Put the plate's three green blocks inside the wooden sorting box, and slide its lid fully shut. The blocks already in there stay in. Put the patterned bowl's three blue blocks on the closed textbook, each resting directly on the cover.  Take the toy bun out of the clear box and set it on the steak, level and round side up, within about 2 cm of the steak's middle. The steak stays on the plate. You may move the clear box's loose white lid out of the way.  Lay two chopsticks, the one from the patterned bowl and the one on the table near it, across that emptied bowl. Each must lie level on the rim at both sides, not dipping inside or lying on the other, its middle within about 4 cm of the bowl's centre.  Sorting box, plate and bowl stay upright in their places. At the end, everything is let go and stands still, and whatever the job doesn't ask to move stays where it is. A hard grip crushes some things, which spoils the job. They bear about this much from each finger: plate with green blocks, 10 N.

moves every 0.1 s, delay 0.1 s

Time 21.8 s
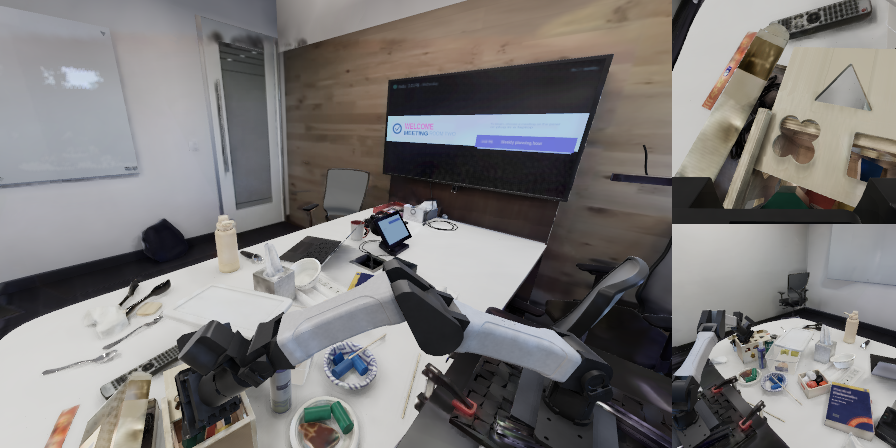C519 R437635339432570521557532576036

R502505501
R502505501
R503505502
R503505502
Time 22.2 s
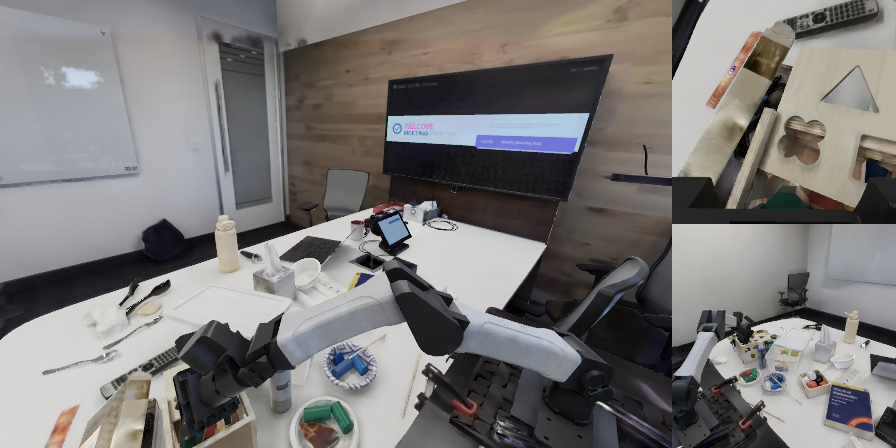C519 R436635339431570519555533577036

R503505502
R503505501
R503505500
R502503500
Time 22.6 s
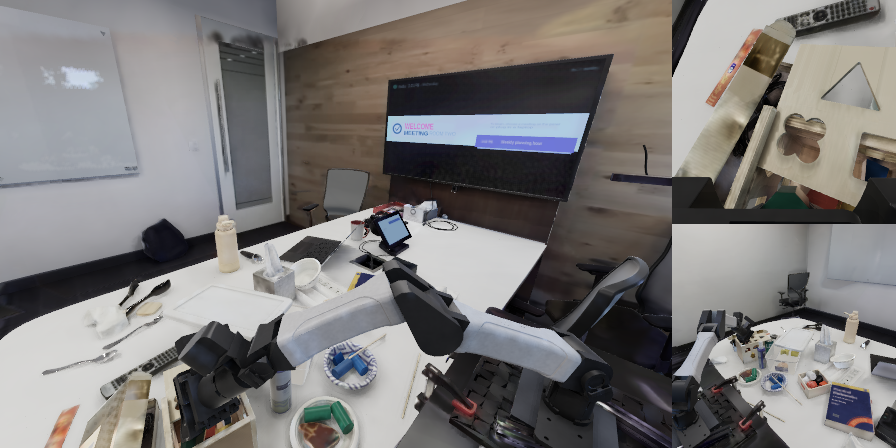C519 R437636339432570519555532577036

hold
hold
hold
R499499501499500500514
R499499501500500500507
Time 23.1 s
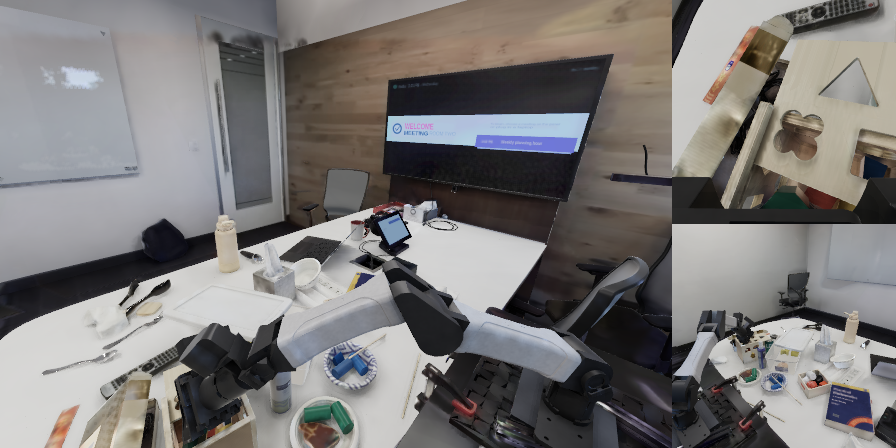C519 R437637339432571519555532577036

R499499500500500500506
R499498501
R499498501
R499498501
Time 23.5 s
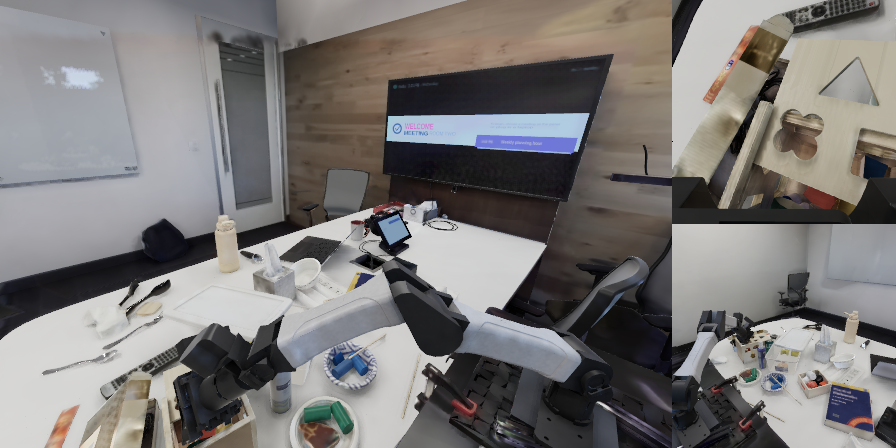C519 R437637338432571519555532577040

R499498501
R496482500500501503500
R493465500500501505500
R493460500500500505500
R492455501500500505500
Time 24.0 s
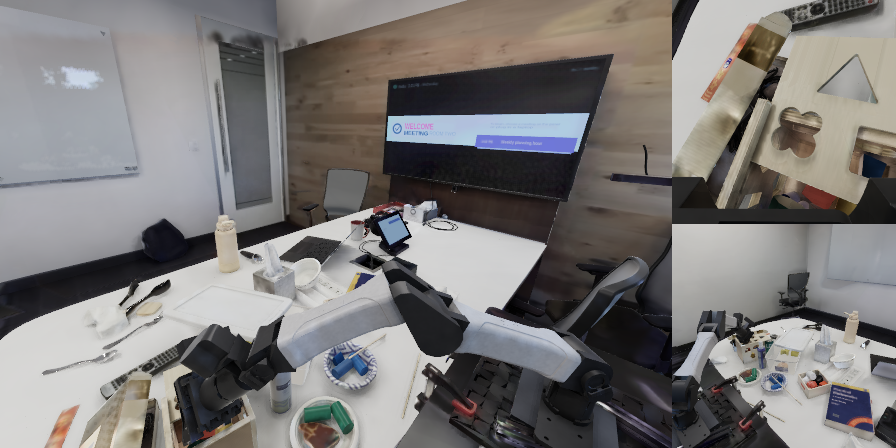C519 R438638338433572519555531577041

R489446500500500507500
R486437500500500509500
R487431500500501509500
R486424500500501510500
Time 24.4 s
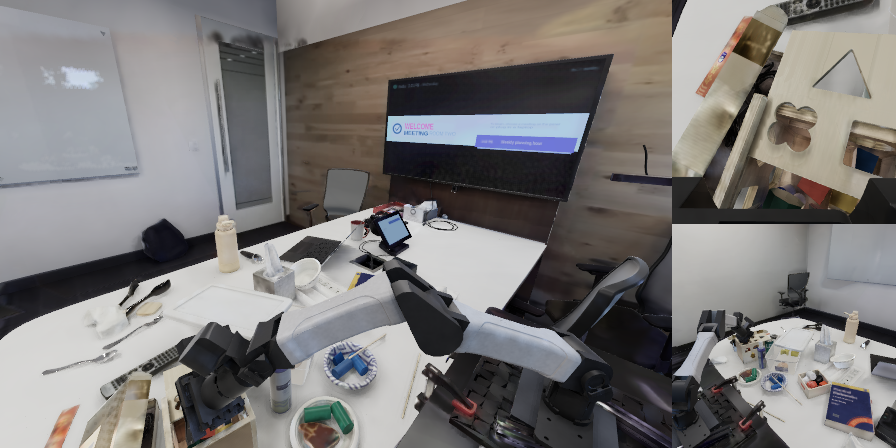C519 R440636338436575519557529577041

R484427501500500511500
R484422500500499512500
R488419500500498510500
R489429500500498509500
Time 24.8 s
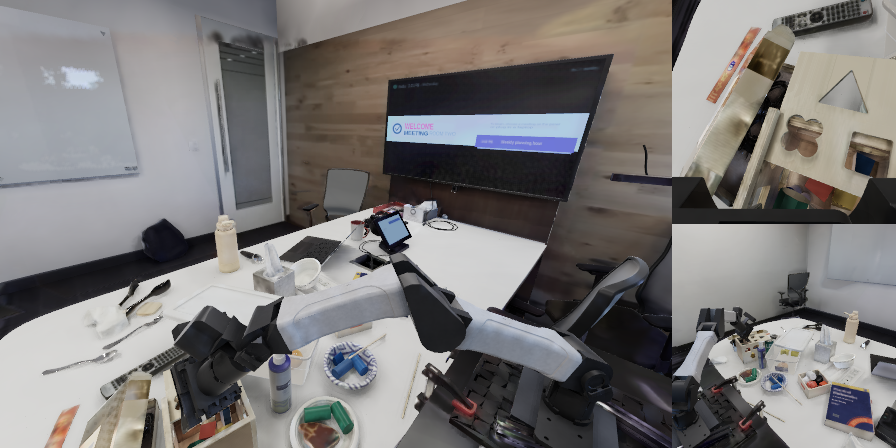C519 R439628338436575519556529577041

R497433507501497508500
R508439514502496505500
R524449514503493503500
R535460511503491503500
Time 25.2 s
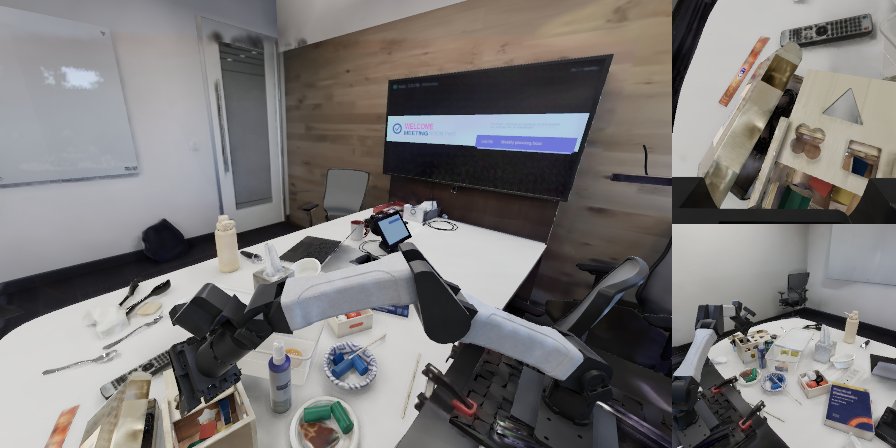C519 R440619340435574517554529579041

R527470505503492503500
R529479500503490503500
R532484498503489504500
R542488499504487502500
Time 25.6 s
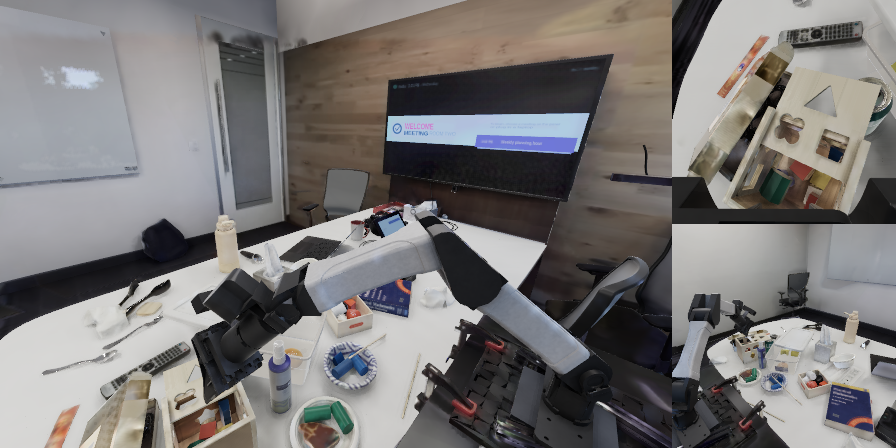C519 R450616342433573514548527584041

R542487502504486503500
R540486503505485504500
R540488503505484504500
R540491501505484504500
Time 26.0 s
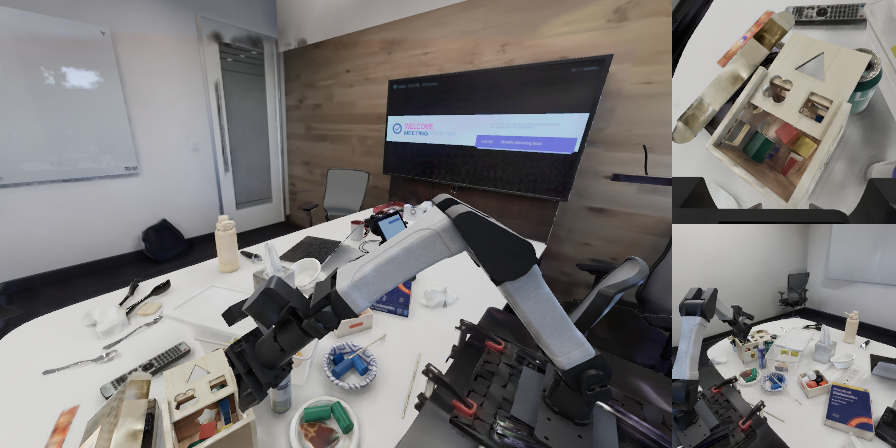C519 R464620342433574508537524590041

R540493500505483504500
R540495500506483504500
R539495501506482504500
R539496503506482504500
